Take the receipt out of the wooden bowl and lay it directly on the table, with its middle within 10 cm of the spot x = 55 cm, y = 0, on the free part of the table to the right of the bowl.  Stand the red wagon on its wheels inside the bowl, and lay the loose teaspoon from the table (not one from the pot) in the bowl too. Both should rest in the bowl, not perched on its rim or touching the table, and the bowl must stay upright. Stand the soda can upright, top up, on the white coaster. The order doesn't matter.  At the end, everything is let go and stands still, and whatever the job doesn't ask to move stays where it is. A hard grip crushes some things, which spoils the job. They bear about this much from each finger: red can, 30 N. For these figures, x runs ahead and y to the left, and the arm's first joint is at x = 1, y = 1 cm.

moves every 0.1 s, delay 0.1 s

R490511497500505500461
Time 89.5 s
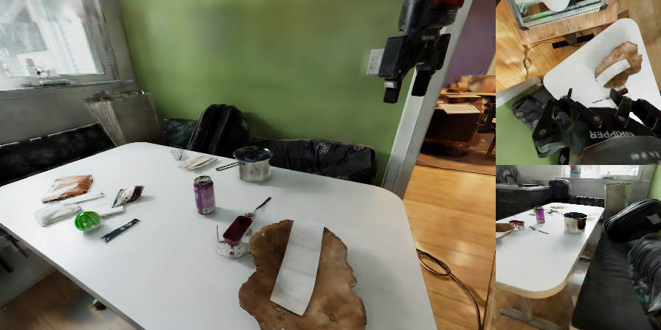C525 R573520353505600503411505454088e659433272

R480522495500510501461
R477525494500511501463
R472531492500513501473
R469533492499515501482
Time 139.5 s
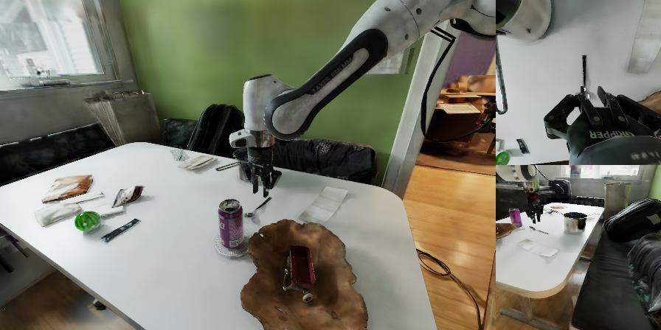C525 R507596394501600503578501438038e602474349

R495498499496495501500
R496497498496495501500
R496496498497496501500
R496496498497496502500
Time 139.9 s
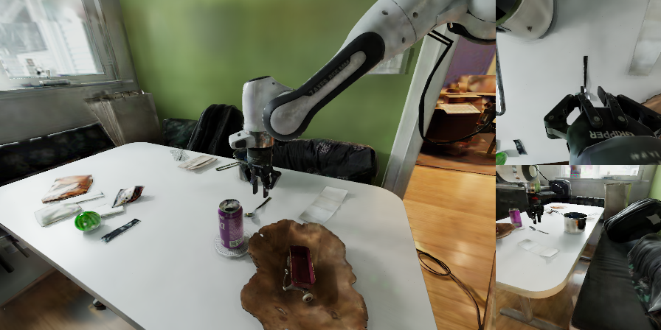C525 R507597395502600502580500440038e602475350

R497497499497497502500
R498499499498498501500
hold
R499501498
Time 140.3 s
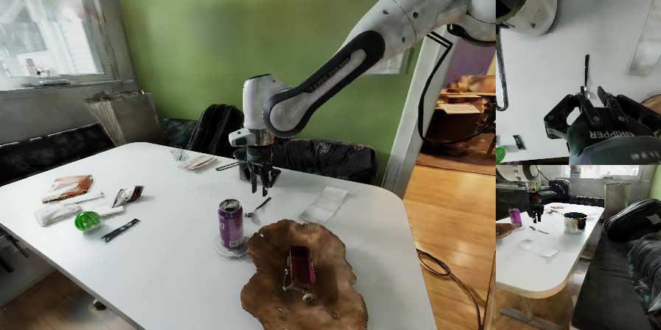C525 R507596395501600500582500443038e603476351

R499500497
R499499498
hold
hold
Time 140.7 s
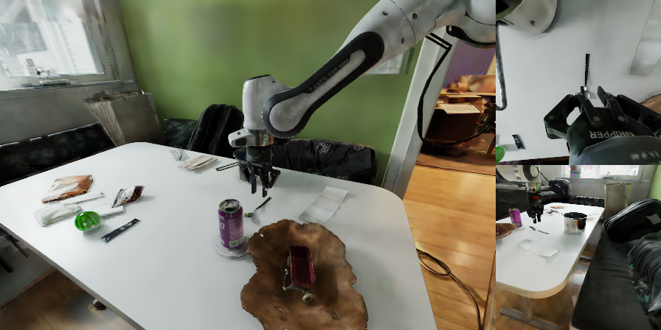C525 R506596395500600500582500443038e603476351

hold
R498507500
R497514501500502500500
R495521502
R494526503
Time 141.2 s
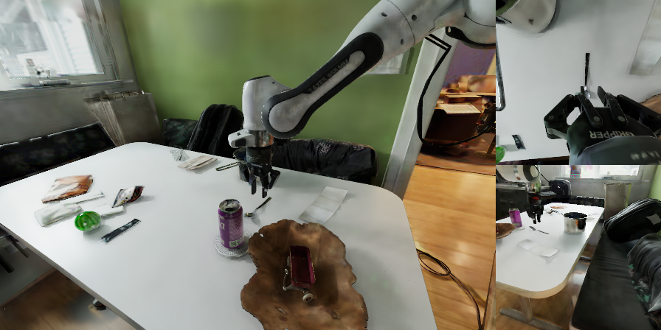C525 R506597394500600499582499443038e602477352

R495529504
R495530505
R495528505
R495525506503501501500
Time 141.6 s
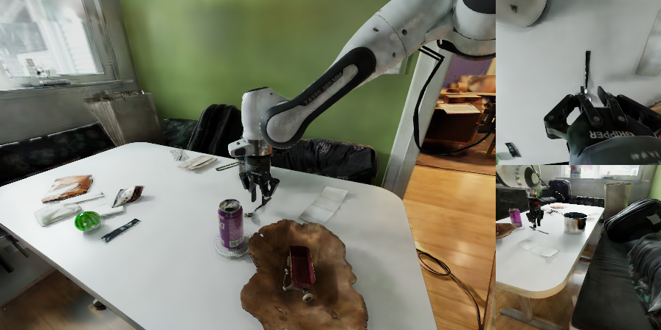C525 R506604394501600497582497442038e601481353

R495521507503501501500
R495517508504501501500
R495511508504501501500
R495507508504501501500
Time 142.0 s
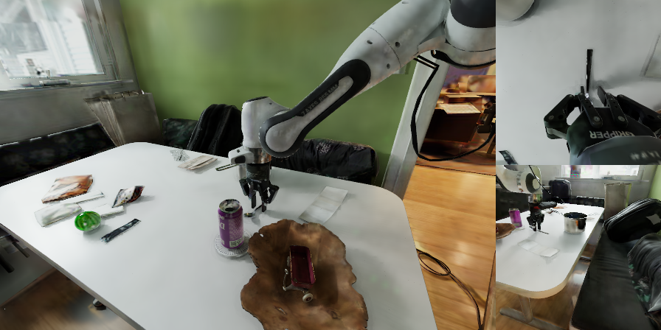C525 R506610393501600496581496442038e599485353

R496504507504500501463
R496503507504500501463
R497503507504500501466
R497504507504500501475
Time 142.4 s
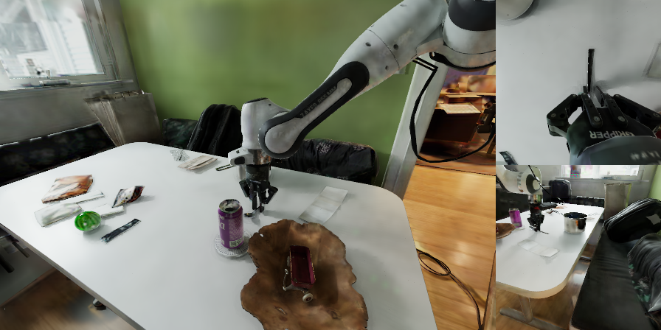C525 R505611393501600496581497442026e599486353

R498504506504501501485
R499503504503501500494
R500503503502501500495
R501503502501501500495
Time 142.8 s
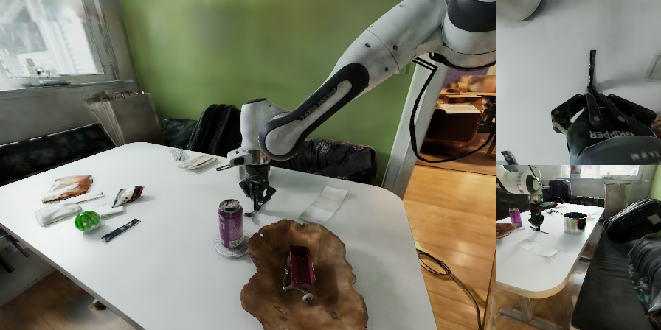C525 R504611395501600499582499442006e598486353

R501503501
R501503501
R501503501
R501503501
R502485501
R502467500
R504443498500500500495
R506422495500498500495
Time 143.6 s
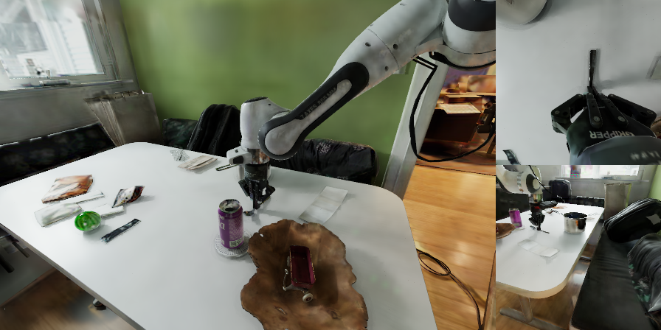C525 R503609396500600500582500442006e599485352

R516427478498495499495
R527441462497492498495
R536458450497489497495
R542476444496489496495
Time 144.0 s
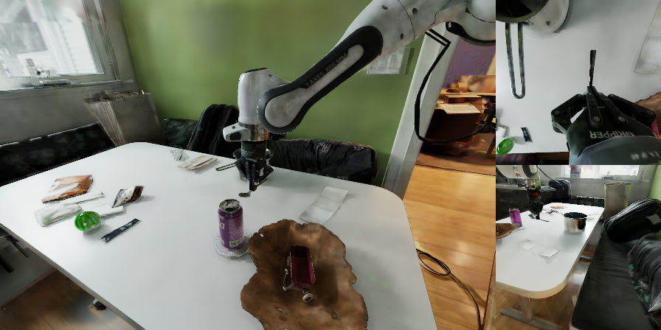C525 R502591394498600503583504445006e602474349

R543485442496489497495
R542490443497490498495
R536491454497492499495
R536490454498492499495
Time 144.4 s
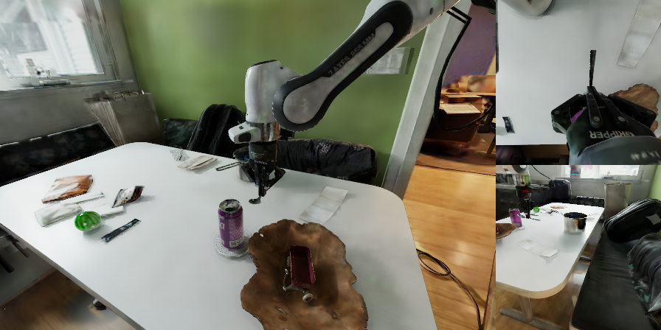C525 R508588382500600502587501451006e606465346

R537489453498491499495
R538489449498490499495
R534489457498492499495
R535488457499492499495
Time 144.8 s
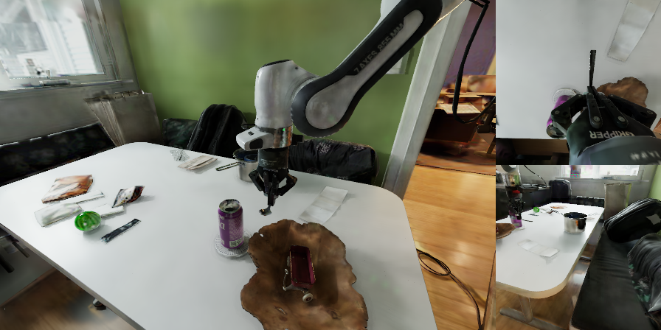C525 R514589369500600501591500458006e610458342

R536489456499492499495
R539489451499491499495
R535490459499492499495
R537490459500492499495
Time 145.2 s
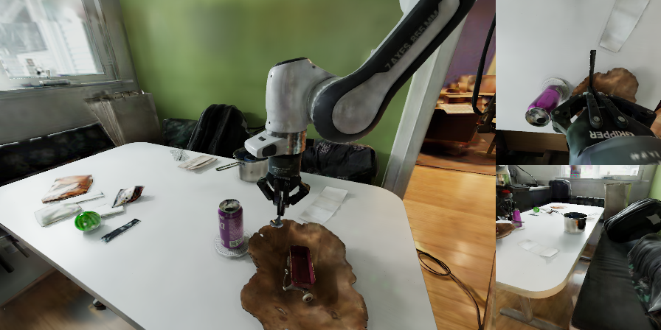C525 R519588358499600500593501464006e612453337

R537490458500491499495
R539491454500491499495
R536491462500492498495
R537495462500492498495
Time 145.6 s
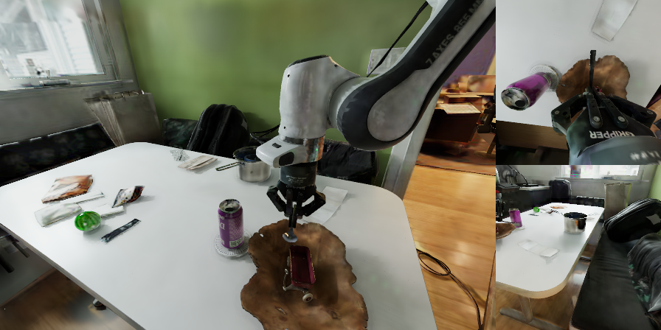C525 R524588346499600499595501470006e615448333

R537498463501492498495
R537501463501492499495
R535502466501492499495
R532503472501493498495
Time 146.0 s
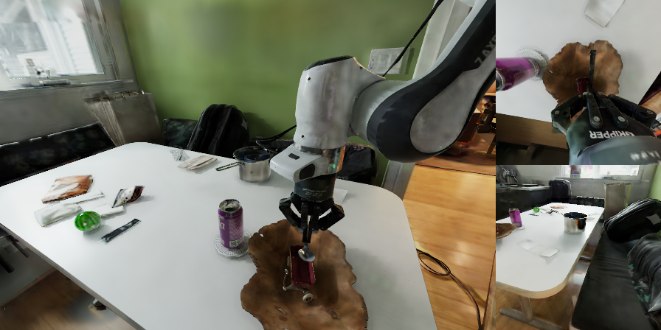C525 R529589337499600499597501475006e616445328

R528504479502494498495
R524504484502494498495
R521504487502495499495
R519503490502496499495
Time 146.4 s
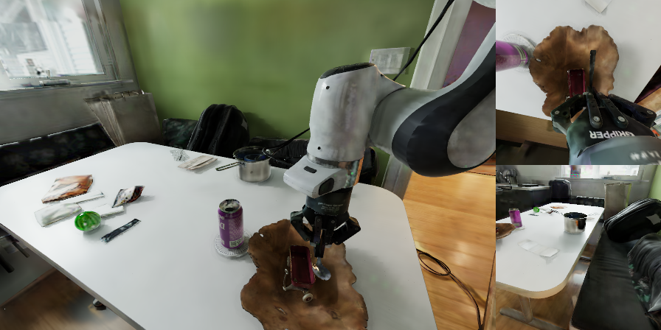C525 R534591329499600498598501480006e616444326

R518503492503496499495
R517503493503497498495
R516503493503498498495
R516503493502498498495
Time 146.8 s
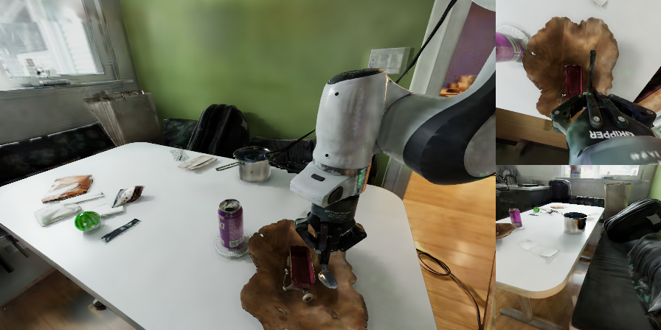C525 R536593326499600498599501484006e616444326

R514501495
R513500497
R512499498
R512499499
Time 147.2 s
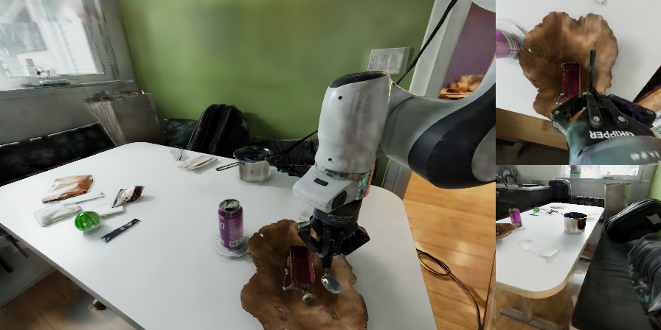C525 R536594325499600498599500485006e615444326

R512499499
R511499499
R508497501
R505496502
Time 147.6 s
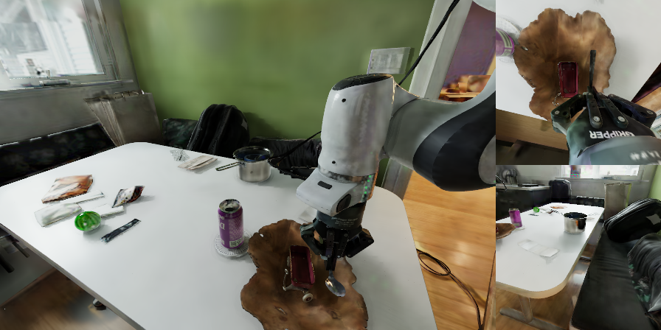C525 R538595324500600498599499486006e616443325

R503497502
R501498502
hold
hold
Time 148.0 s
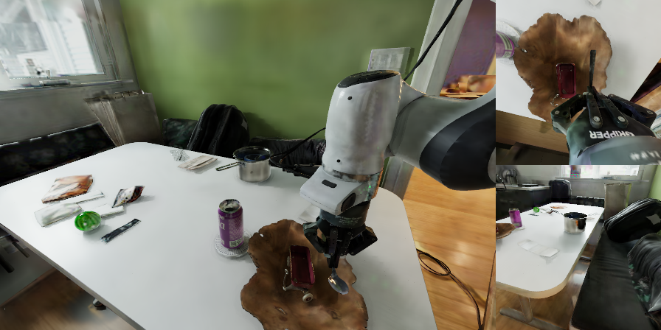C525 R540594325501600500599499486006e616442324

hold
R499501499
R499501499
R499501498
R499501498
R499501498
R499501498
R499501498
R499501498
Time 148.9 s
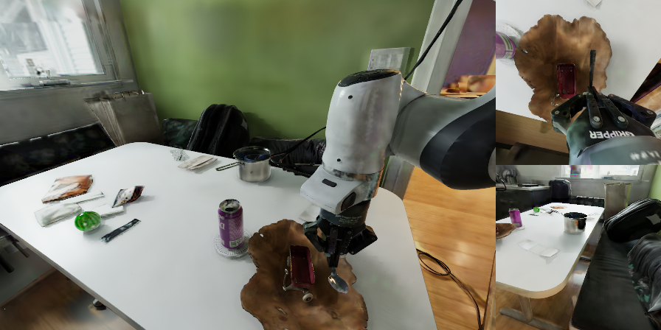C525 R540593325500600500599500485006e617442323

R499501499
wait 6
R498508500
R498515501
R498523501
